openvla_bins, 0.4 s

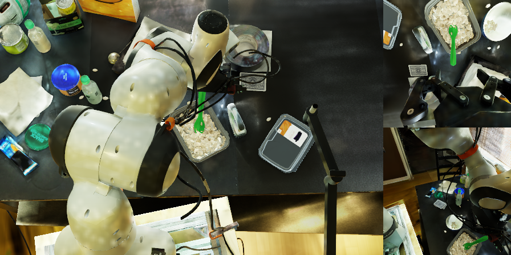R 33 -139 1373, -3 29 96, -100 -7 -1, 88. Camera 1450, 0 -29 -96

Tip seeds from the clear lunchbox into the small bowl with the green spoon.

128 128 128 128 128 128 254
